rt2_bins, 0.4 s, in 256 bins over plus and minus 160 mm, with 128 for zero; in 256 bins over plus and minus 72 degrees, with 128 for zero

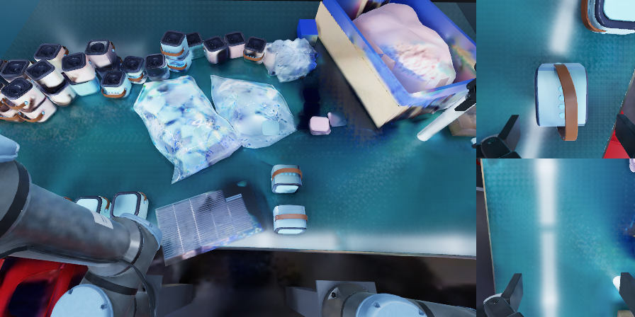R 379 -479 333, 0 0 -100, 100 0 0, 88. L 275 710 145, 0 0 -100, -96 -27 0, 88. Camera 78 -3 766, 45 2 -89, 3 -100 -1

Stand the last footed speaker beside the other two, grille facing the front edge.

0 128 128 128 128 128 128 0 128 127 123 128 128 128 0
